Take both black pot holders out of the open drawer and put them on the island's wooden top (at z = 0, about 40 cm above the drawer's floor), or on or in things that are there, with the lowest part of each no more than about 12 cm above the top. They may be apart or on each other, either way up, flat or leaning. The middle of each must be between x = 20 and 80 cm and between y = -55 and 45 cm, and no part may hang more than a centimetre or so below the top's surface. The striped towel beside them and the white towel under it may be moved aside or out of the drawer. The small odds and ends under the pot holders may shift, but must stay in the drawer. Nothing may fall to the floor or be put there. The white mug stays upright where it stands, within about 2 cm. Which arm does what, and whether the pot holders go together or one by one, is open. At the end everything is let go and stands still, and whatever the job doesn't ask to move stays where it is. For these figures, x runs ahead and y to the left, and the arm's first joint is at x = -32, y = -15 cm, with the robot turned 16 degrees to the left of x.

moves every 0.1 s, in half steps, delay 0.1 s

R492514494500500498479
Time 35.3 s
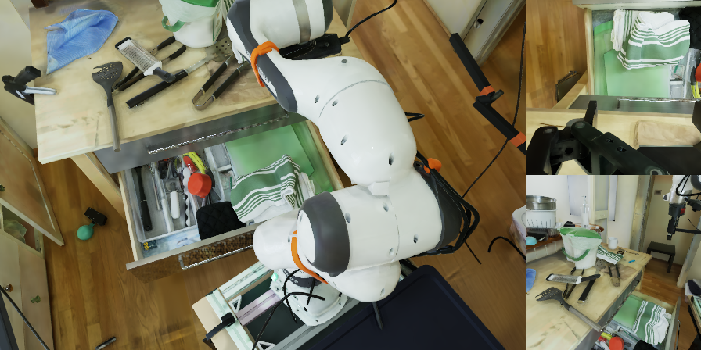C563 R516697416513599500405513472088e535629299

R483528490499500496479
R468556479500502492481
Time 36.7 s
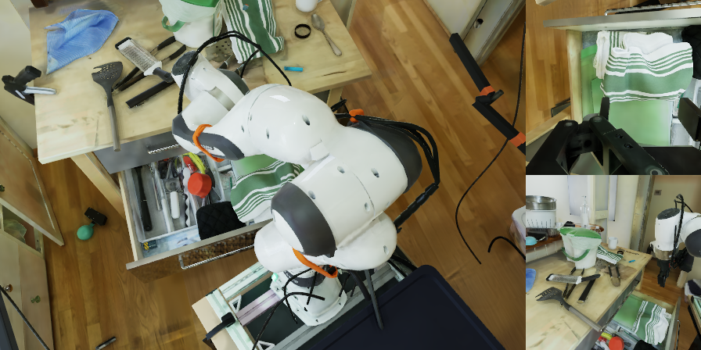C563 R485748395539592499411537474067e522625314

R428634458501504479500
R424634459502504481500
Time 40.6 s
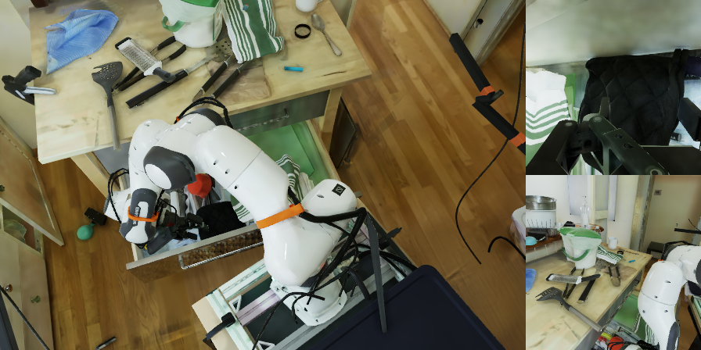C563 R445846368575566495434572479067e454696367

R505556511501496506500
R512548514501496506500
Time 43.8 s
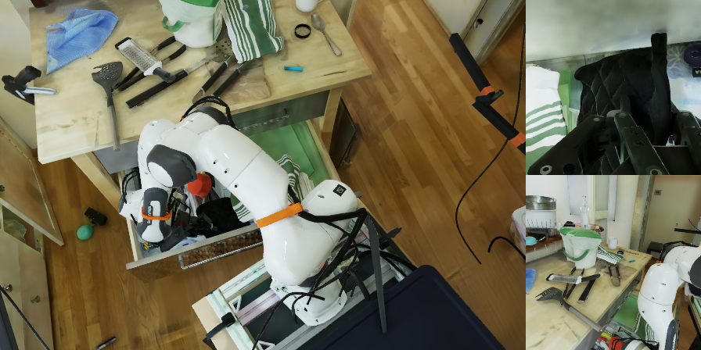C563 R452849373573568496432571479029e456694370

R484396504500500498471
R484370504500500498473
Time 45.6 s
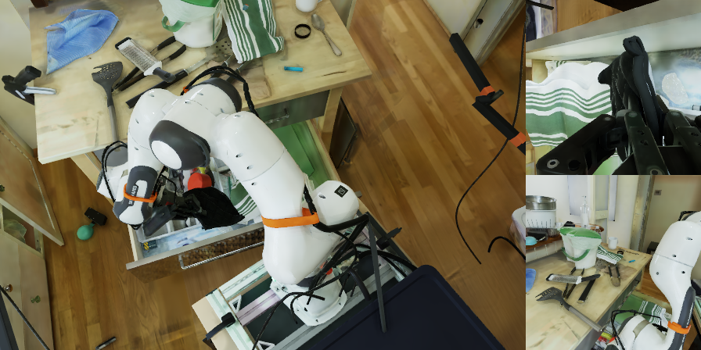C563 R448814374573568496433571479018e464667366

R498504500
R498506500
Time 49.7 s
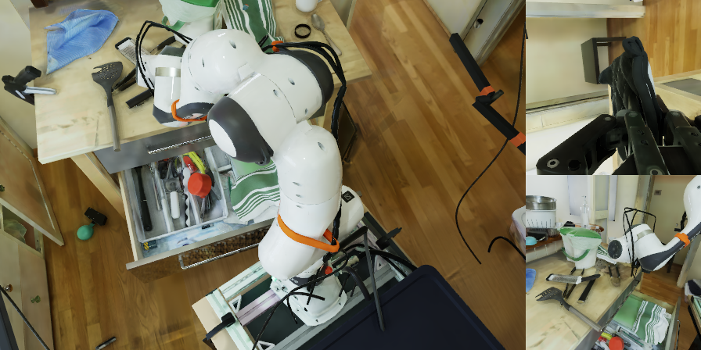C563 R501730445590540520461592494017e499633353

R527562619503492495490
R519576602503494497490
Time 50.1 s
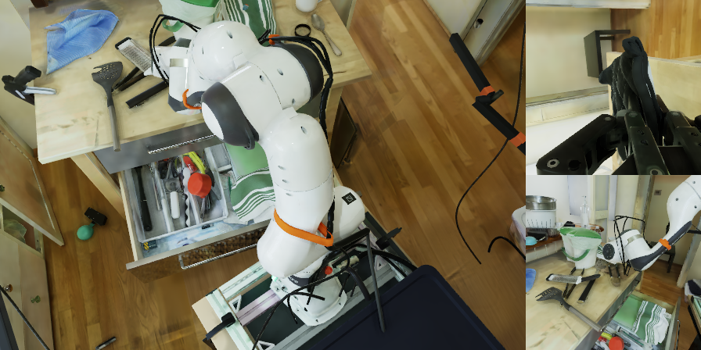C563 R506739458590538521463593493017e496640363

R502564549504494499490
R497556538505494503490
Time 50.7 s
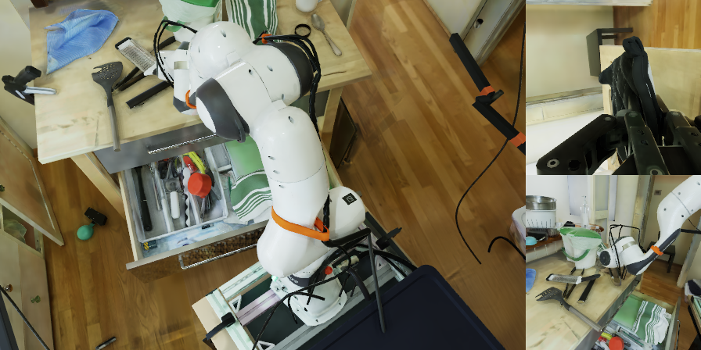C563 R506744462591536521465593495017e493644368

R496534519499494504490
R496532517499494504490
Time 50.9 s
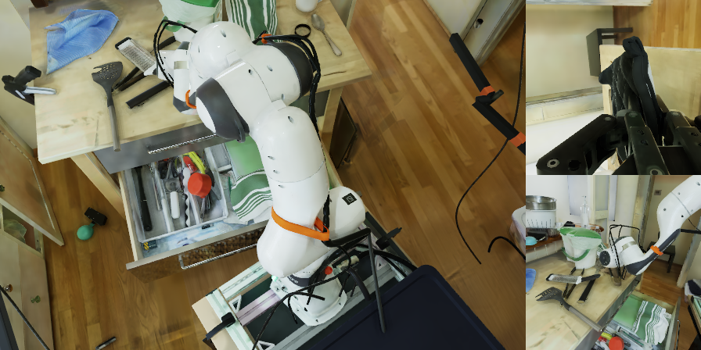C563 R506744462591535521465593495017e493644368

R496532517499494504490
R496532515499494504490
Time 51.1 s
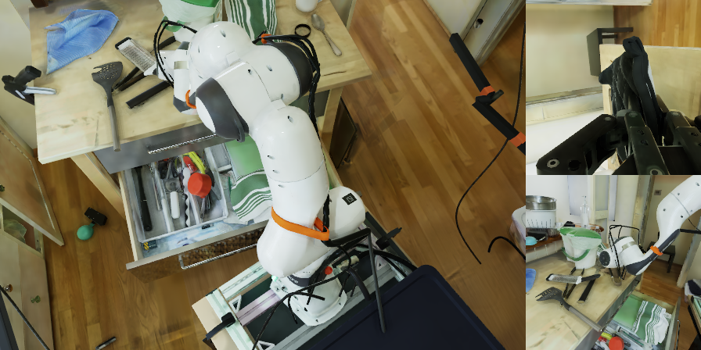C563 R506744462591535521465594495017e493644368

R495530514499494504490
R495530514499494504490
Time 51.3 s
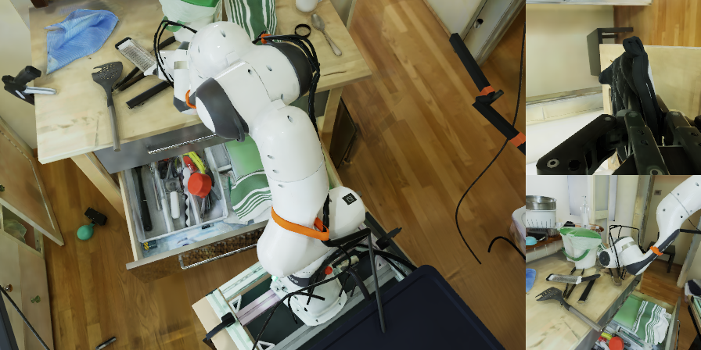C563 R506744462591535521465594496017e493644368

R495530514499494504490
R495534514498494507522
R495536514498494509523
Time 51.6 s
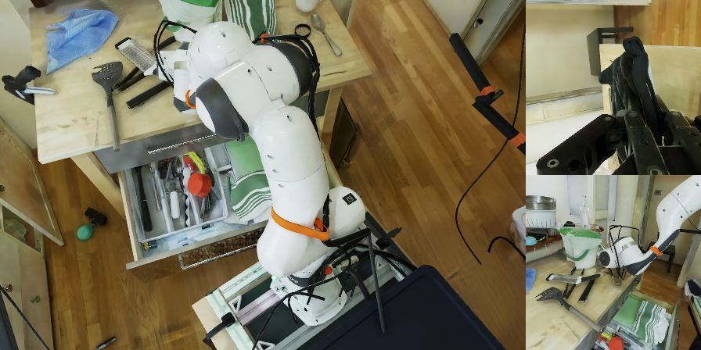C563 R506744462591535521465594496017e493645368

R495544514496494517522
R500540508495496522515
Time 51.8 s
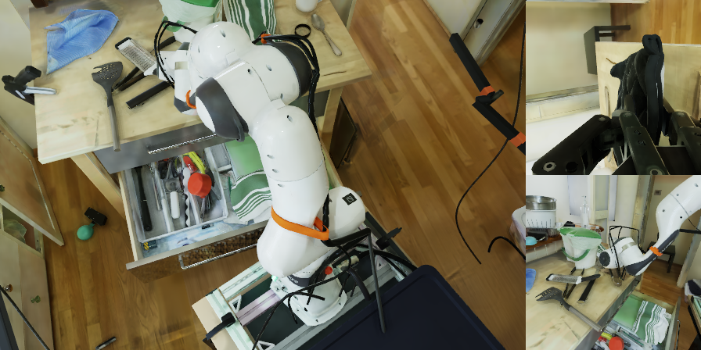C563 R506747463590538522462592494034e493645369

R499530502494498526506
R497522497493498529500
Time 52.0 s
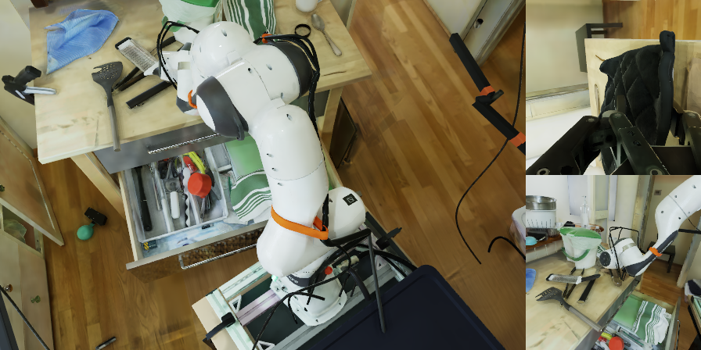C563 R506751465588543522458590493040e493645370

R485512489494498526500
R476506485494498524500
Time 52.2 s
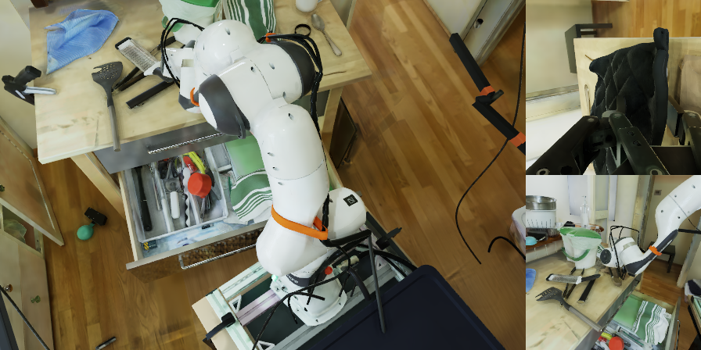C563 R505752465586547521453588492040e495645370

R462504478495498520500
R451504475496496517500
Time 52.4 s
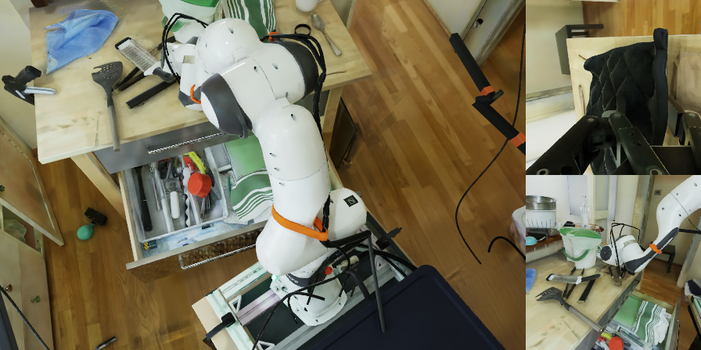C563 R503752465584551521450586491040e495644369

R440498471497496513500
R431490471498498509500
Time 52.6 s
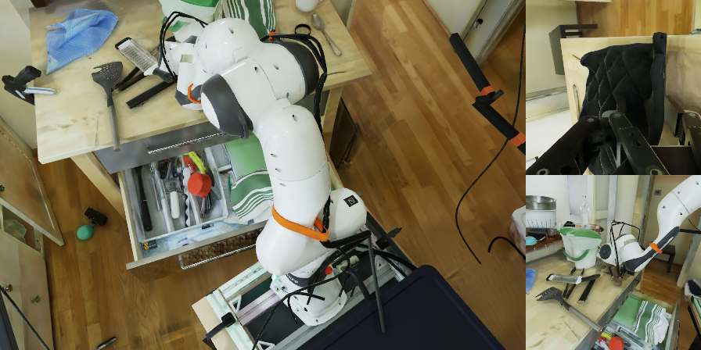C563 R500752464582553521448585490040e495643368

R425470471498498507500
R423448469
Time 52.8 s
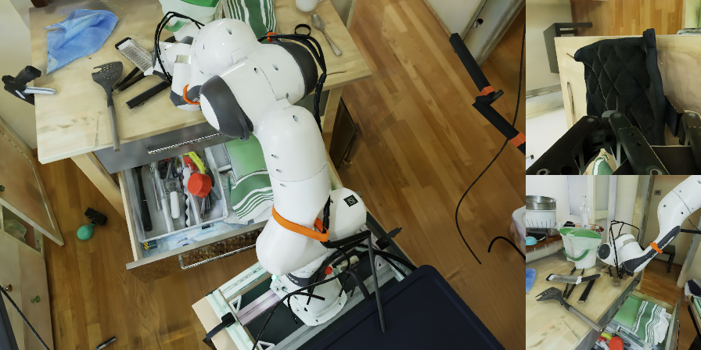C563 R494752462581555521446584490040e494643367

R425422473499500502540
R432404473499500502540
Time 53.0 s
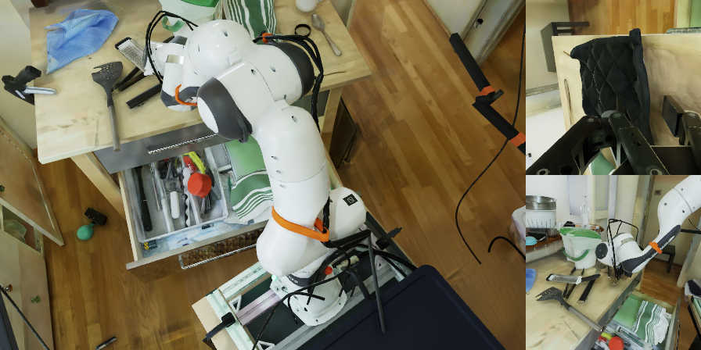C563 R488749461580555522446583489042e493643366

R449400477498502500540
R462406478498502500537
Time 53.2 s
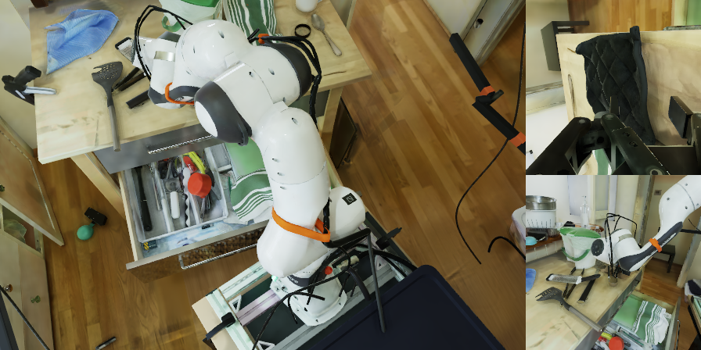C563 R484744460580556522445583489056e493642365

R482434484498502500528
R495460487500502500519
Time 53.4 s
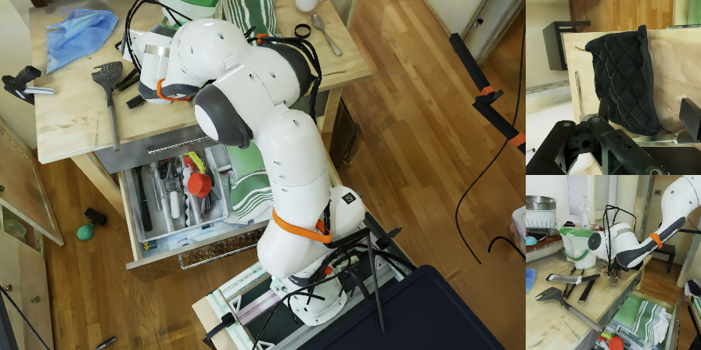C563 R480736459580556522445583489078e493641363

R503480489500502500510
R507490488
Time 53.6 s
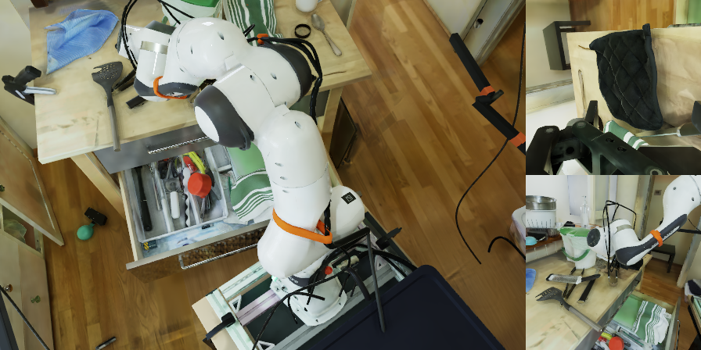C563 R480735459580556522445583490089e493641362

R507490488
R507490488
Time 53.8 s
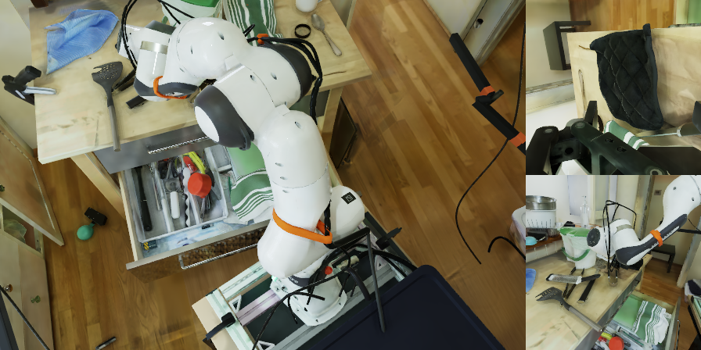C563 R480735459580556522445583490089e493640362

R505490488
R504492491
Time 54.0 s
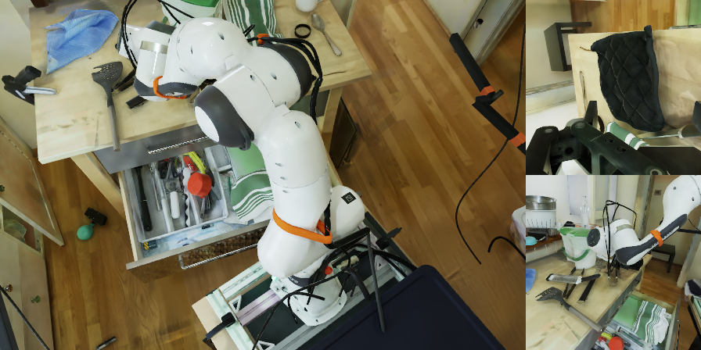C563 R480734458581555521445583490089e493640362

R502494493
R502498493
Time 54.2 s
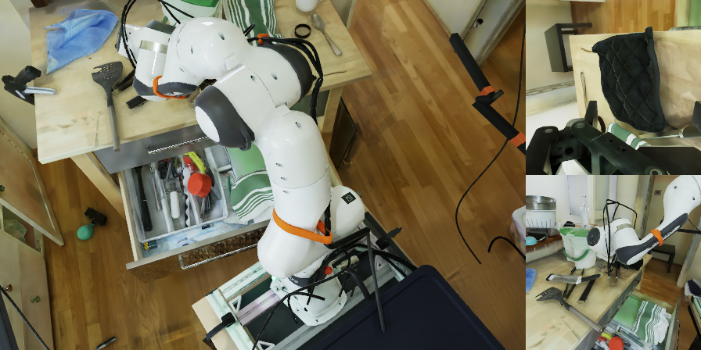C563 R480734458581556521445583490089e493640362

R505500495
R503502497
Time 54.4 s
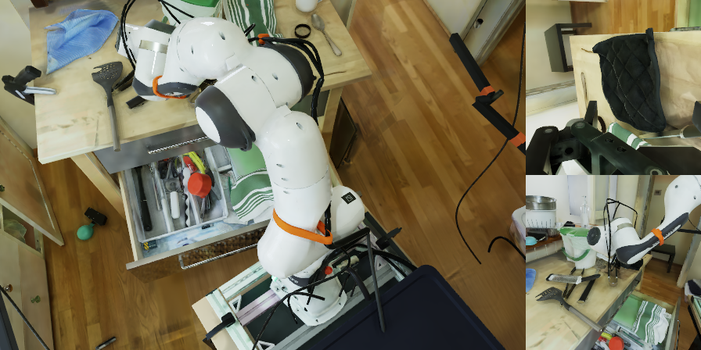C563 R480733457580556521445583490089e493640361

hold
hold
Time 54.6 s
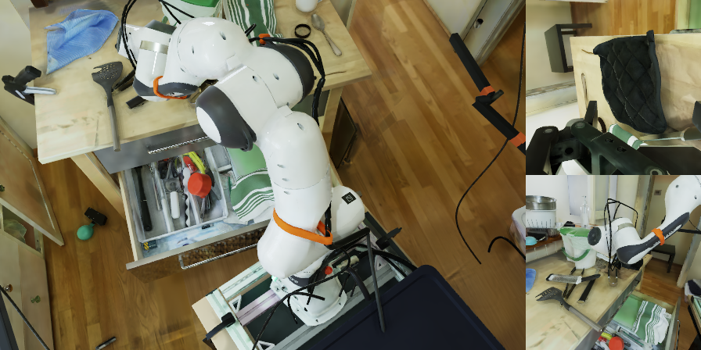C563 R481733457581556521445583490089e494639361

R499502502
R499502502
R499502504
R499502504
R499502504
R499502502
R497502503
R497502503
R497502503
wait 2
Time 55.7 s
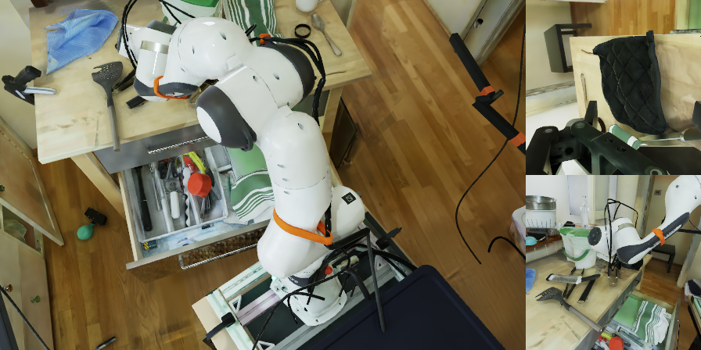C563 R481734457580556521445583490089e494639361

hold
hold
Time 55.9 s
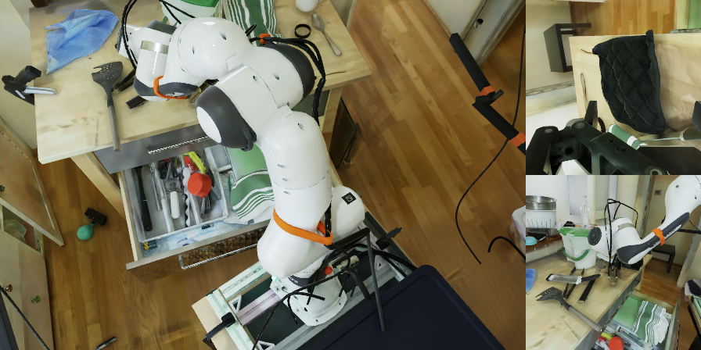C563 R480734457580556521445583490089e494639361

hold
hold
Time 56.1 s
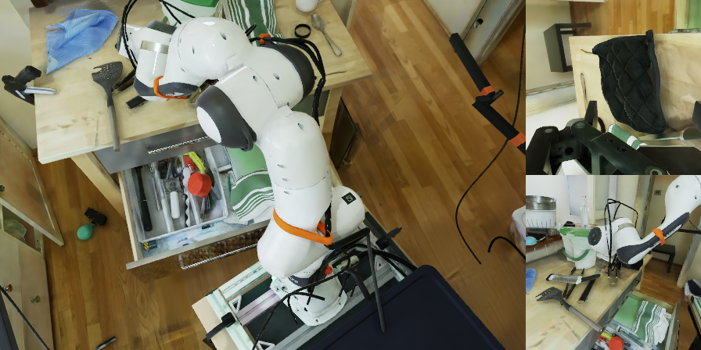C563 R480734457580556521445583490089e494639361

hold
hold
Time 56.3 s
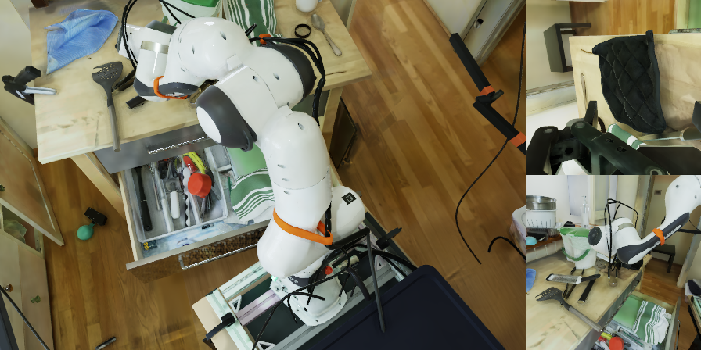C563 R480734457580556521445583490089e494639361

hold
hold
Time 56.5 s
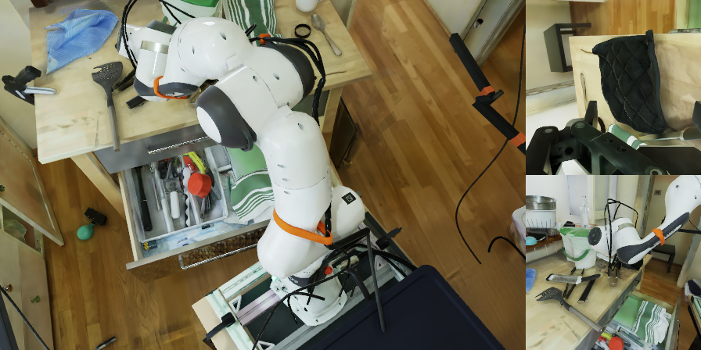C563 R480734457580556521445583490089e494639361

hold
hold
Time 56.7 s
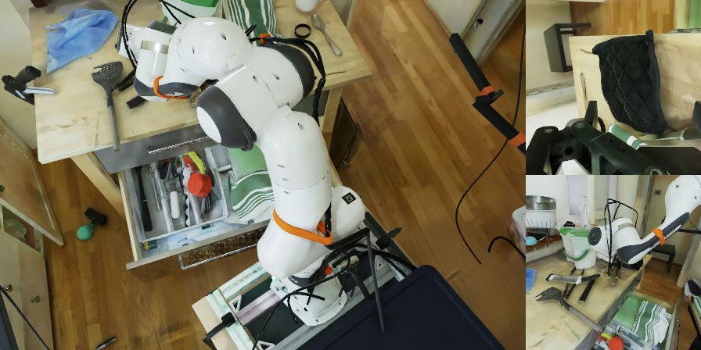C563 R480734457580556521445583490089e494639361

hold
hold
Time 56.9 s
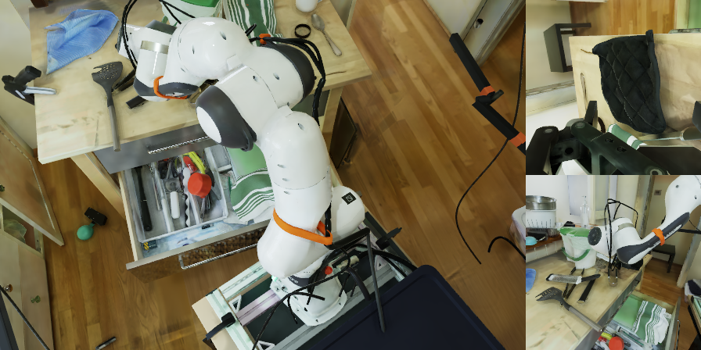C563 R480734457580556521445583490089e494639361

done
